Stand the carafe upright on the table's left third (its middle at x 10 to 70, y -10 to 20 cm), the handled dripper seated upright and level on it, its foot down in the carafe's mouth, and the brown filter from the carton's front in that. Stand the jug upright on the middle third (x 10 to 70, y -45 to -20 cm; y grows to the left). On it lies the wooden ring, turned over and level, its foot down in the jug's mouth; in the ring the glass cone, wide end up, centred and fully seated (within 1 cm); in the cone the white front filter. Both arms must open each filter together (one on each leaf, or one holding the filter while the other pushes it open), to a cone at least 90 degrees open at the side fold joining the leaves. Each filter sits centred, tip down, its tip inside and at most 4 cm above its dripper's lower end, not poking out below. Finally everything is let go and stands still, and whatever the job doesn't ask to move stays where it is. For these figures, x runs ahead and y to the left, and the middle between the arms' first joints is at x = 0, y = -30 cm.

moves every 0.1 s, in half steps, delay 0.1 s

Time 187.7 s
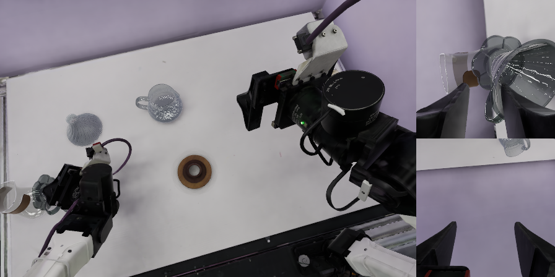C571 R520609313457539581410483461089 L398672278420538546544590504036

L498520510495506495500
L498518510495504495500
L498518508495504497500
L498518508495504497500
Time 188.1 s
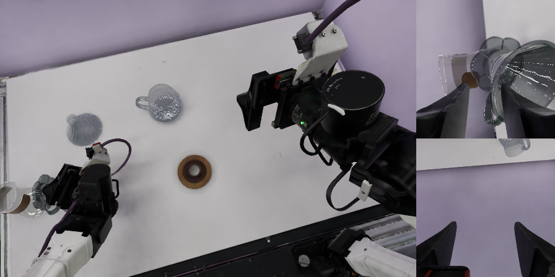C571 R520609313457539581410483461089 L398672278420538547545589503036

L499516506497504497500
L499510504
L501504502
hold
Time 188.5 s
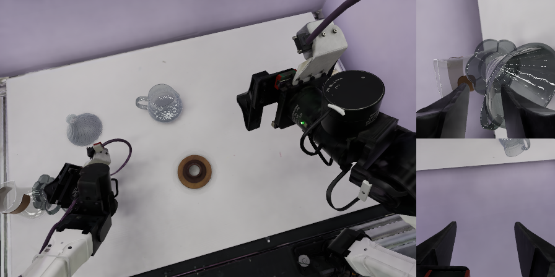C571 R520609313457539581410483461089 L397674279422540548546589501036

hold
hold
L500502498498498500464
L500500498500498500464
